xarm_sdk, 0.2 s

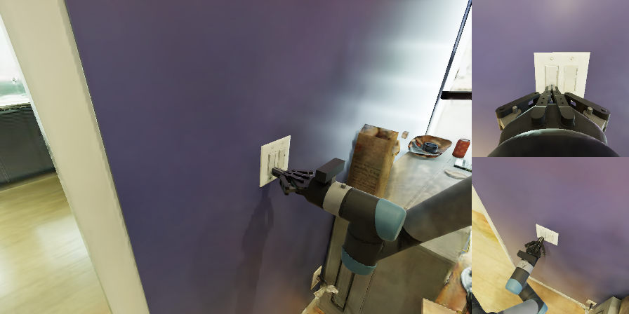R 584 -117 350, 98 -20 0, -20 -98 -1, 1. Camera 341 439 688, 52 -74 -44, -82 -57 -1
arm.set_servo_cartesian([583.9, -117.0, 349.5, -116.1, -89.4, -75.5])
arm.set_gripper_position(12)

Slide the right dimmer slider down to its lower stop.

arm.set_servo_cartesian([571.4, -148.5, 374.3, -110.7, -89.4, -81.0])
arm.set_gripper_position(1)
